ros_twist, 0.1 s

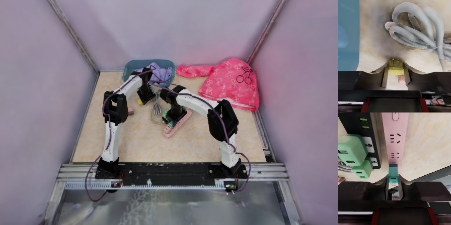R 260 -17 72, -2 -3 -100, -69 -72 4, 27. L 465 183 16, 13 -3 -99, -88 -47 -10, 42. Camera -107 -21 856, 49 3 -87, 0 -100 -3

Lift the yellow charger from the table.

right_twist: {linear: {x: 0.000, y: -0.002, z: -0.007}, angular: {x: 0.00, y: 0.00, z: 0.00}}
right_gripper: {position: 0.012}
left_twist: {linear: {x: 0.000, y: 0.000, z: 0.000}, angular: {x: 0.00, y: 0.00, z: 0.00}}
left_gripper: {position: 0.026}
